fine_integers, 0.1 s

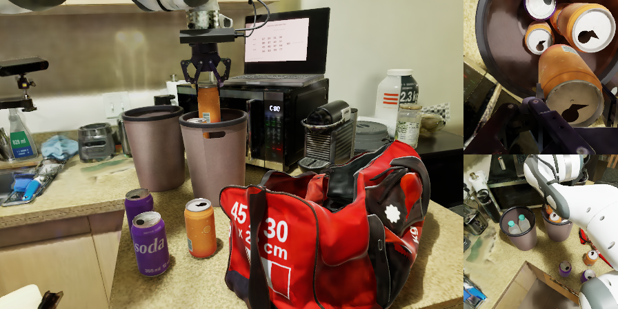R 656 223 311, 5 8 -100, -78 62 1, 58. Camera 95 -487 438, 63 70 -33, 73 -68 -5
65580,22303,31080,-13282,27559,731,5756

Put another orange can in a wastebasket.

65552,22331,27873,-13290,27501,790,3849
